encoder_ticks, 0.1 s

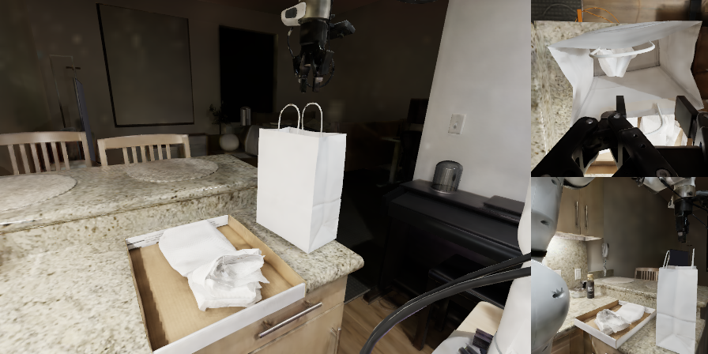R joints -4 10 -12 -76 3 86 -102, 585 -141 344, -1 0 -100, -100 4 1, 51. Camera 16 418 318, 77 -56 -30, -58 -82 2
2008,2164,1908,1179,2085,3028,890,51

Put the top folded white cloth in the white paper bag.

2008,2160,1908,1172,2086,3031,890,51
